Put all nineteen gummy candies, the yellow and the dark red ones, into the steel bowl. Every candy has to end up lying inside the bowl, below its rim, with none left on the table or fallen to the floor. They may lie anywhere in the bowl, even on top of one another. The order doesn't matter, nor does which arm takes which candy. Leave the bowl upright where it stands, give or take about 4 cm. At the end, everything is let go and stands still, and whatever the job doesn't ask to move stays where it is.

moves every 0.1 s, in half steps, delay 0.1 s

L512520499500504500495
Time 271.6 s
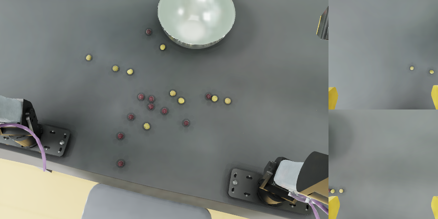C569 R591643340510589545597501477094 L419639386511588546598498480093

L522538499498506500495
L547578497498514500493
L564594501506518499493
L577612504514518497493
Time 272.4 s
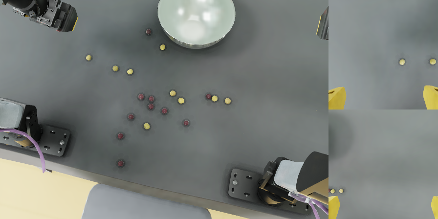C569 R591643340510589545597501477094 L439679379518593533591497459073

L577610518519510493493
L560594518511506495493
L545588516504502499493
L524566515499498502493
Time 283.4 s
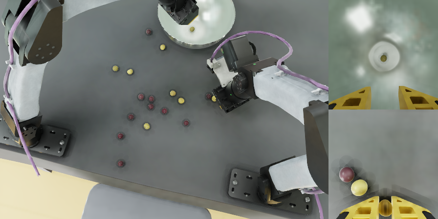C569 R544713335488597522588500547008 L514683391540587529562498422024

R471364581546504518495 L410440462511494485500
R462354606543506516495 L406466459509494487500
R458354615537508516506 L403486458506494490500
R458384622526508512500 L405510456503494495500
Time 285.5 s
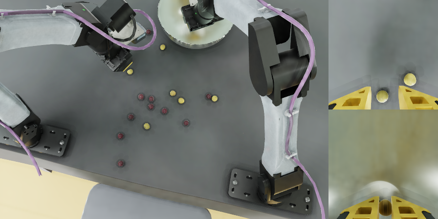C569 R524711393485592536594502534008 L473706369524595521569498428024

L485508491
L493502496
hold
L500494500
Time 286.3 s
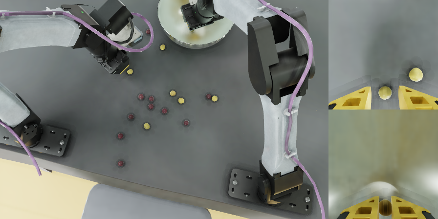C569 R524710393486593535594502534008 L471708368522596519570498429024

L502494501
hold
hold
hold
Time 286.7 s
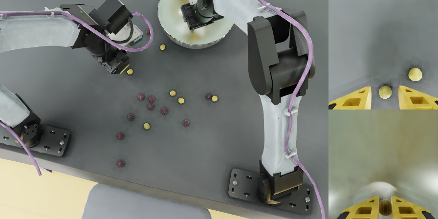C569 R524710393486593535594502534008 L471708368522595520570498429024

R499490502502500501516 L497510495497502503500
R499482502504500501516 L493520489495502505500
R499482502504500501511 L491530488492502508500
R499482502 L488538486490502511500
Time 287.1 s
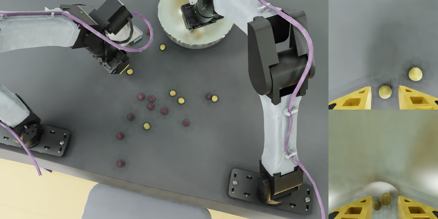C569 R524710393486593535594501534023 L470708368522596519570498429024

R499482504 L488542486489502513500
R501482504 L486548485487502514500
R497470503507500502500 L486546485487502514500
R494460499509498504500 L488542486487502514500
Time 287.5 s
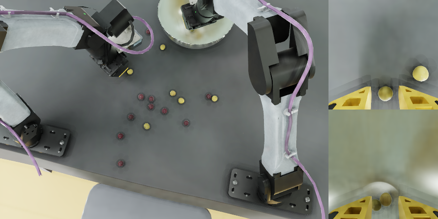C569 R524710393486593535594501533024 L469712367518597516570498429024

R492434494514498505500 L491534488490502511495
R493410487518498508500 L491532490490502511495
R492390469521496509500 L491528490492502510493
R491388449520494507500 L491526490492502508493
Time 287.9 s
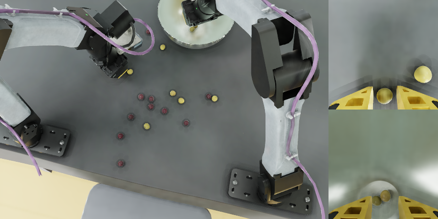C569 R524701393484590541594501534024 L470713366518597515570498429018

R487400429518492508500 L494518491495500505493
R486412417516490506500 L495508495497500503494
R487428404514488507500 L506480507505500497495
R488436400512488507500 L518452516512502489495
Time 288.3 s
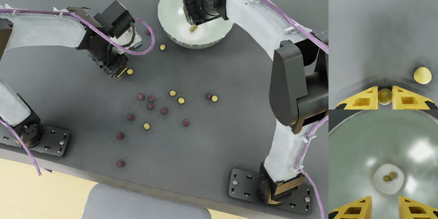C569 R522687382479586547593501538024 L470713367518597515570498429008

R485454390510486506500 L540418536520502481495
R480466385510484506500 L558392552525502475495
R478490378505480505500 L580380565525502475495
R478504378503480503500 L589378567521504478506
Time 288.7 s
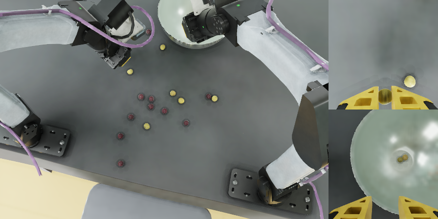C569 R520680364474583549589502545024 L477699374531591527570497428008

R477520382502478501500 L596392563517506484500
R475532383500476500500 L601412560512506489500
R476546386498474499500 L614460552501508498500
R474550395495474497500 L619494549495510505500
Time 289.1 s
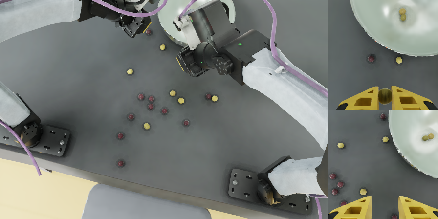C569 R517685344469585542582502557024 L494679386543583537568497427008

R477556405495474495500 L620534545490510511500
R476558411493474496500 L619558541489508513500
R483562422492476494500 L610586530487508515500
R485560432492478492500 L603604524486508518500
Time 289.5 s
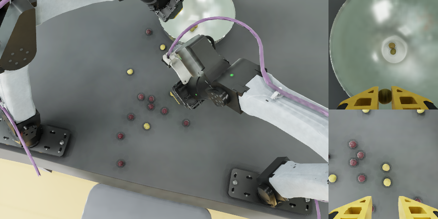C569 R514694328469590531573502568024 L514683395543584532564497423008

R489558449492484492500 L584612516486506518500
R494560460489488490500 L571612511486504518500
R502568475486494487500 L550596504489502515500
R507576480484496483500 L537580499491502513500
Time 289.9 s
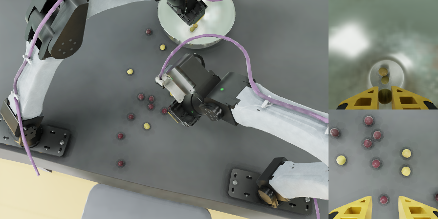C569 R514701322472593524568502573024 L526698400538588527562497421008

R510566481486498485500 L519560493493500512500
R510554483489498490500 L512546491494500510500
R507536486495498495500 L506536490494500510500
R505528488 L505532488494500508500
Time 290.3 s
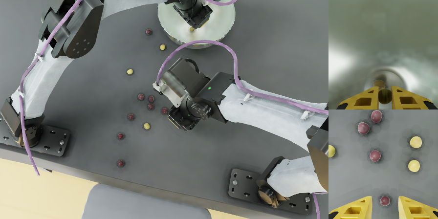C569 R515707321478596519568501573024 L528702400537589526561497421008

R503522489 L505532488494500508500
R503522489 L505534488494500508500
R505522488 L505534488494500508500
R505522488 L503532489496500507500
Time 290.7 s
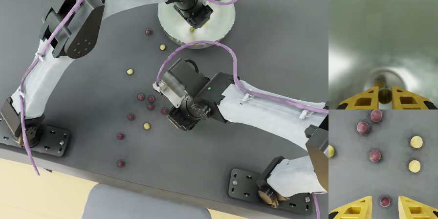C569 R515707321478596519568501573024 L529704400536590525561497421008

R503520489 L500522492498500507500
R501510494 L499508496
R498502499 L499498504
L499494504
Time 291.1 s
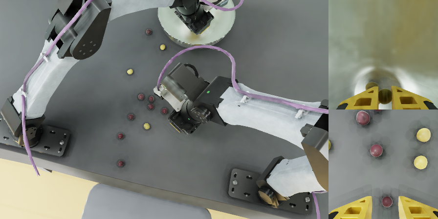C569 R515709319479596518567501574024 L529707398533591523561498421008

L501496504
hold
hold
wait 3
R509514494495500495500 L500490502501500498516
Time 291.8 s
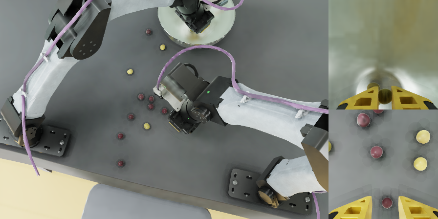C569 R515709319478596518567501574024 L529706398533591524561498421008

R517528492491502490500 L502480501501500496516
R520538489488502486500 L502480501501500496510
R521542486488502484500 L502480501
R518534489489502488500 L502480501
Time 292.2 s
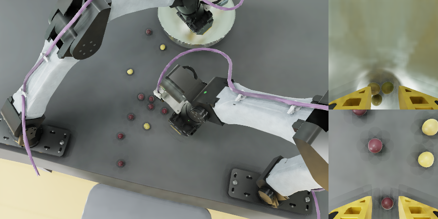C569 R517714318484598513567501574024 L529706398533591524561498421023

R515528492491502490500 L504480499
R511522495492502492495 L500468500502500493500
R511524493492500492495 L497454503504498493500
R513524493492500492493 L488428503507498488500
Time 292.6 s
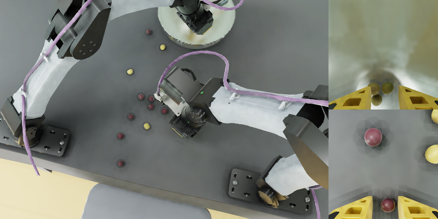C569 R518715317485598512568501574020 L529706399533591524561498421023

R513522493492500492493 L480400501511498485500
R515512494495502495493 L460376496512496483500
R517498496497504497494 L449364494514496480500
R521470511505510505495 L431374488514494480500
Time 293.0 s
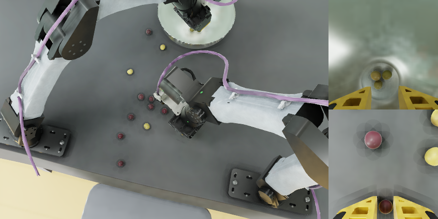C569 R518715317485598512568501574011 L525694397537589527562498422023

R523444525514514513495 L422390484514494482500
R531410558522526521495 L416412475513494485500
R533390583527532526495 L415422474512494483500
R542386603526538522495 L413442472513494485500
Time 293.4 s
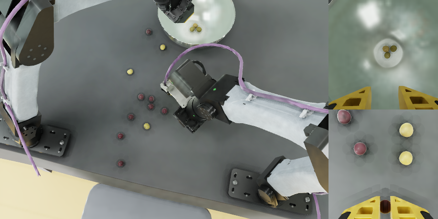C569 R520707325477595524575502566006 L511681391540586531564498424023

R539380618526540520495 L412456470511494487500
R535378635523538517506 L417482465508496490500
R534384640519538512500 L420502460506498492500
R529414643512532505500 L429524454503500495500
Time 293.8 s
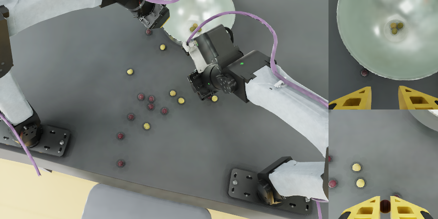C569 R525690346476588541588502548006 L496679384539586533567498426023

R523448643502528500500 L436534450501502498500
R512492639491522496500 L455542449500506500500
R503516637486518495500 L466546447498510500500
R489546624484512494500 L483550447499512502500
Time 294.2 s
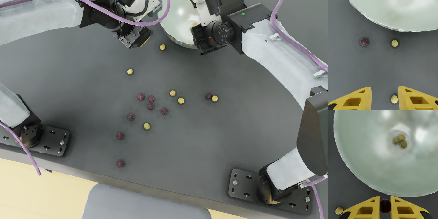C569 R526687369481588543593502536006 L485688375534589529568498426023

R482566610482508492500 L491554447497516503500
R476580588482504492500 L499550455497514505500
R475584574482502492500 L500550467495512505500
R483566549486500493500 L499552480494508508500
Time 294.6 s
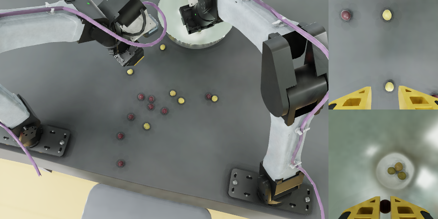C569 R521702385485593534594502534006 L483696368531592523564498423023

R486550534488500495500 L494564485490506511500
R496524516493500496500 L490562484490506511500
R501510512495502497500 L490552484492506508500
R503502505 L495532489497506505500
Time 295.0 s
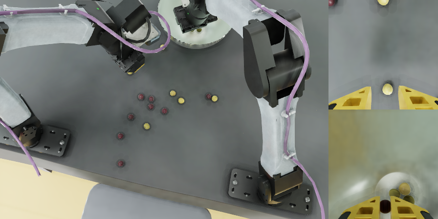C569 R519709389487594530594502534006 L482704367525595518563498423023

R503500505 L498520490
R503500505 L498516492
R503500505 L498514492
R503500505 L498514492
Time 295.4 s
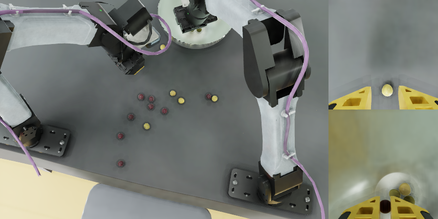C569 R519709389487594530594502533006 L482705366524595518563499423023

R505500503 L498514492
R506500501 L498512492
R506500501 L499508494
R504502501
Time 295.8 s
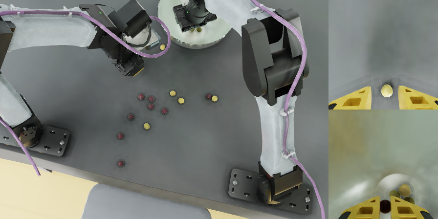C569 R519708389488595529594502533006 L482707366524596517562499422023

hold
hold
hold
R500492502502500500518 L496510493497500503500
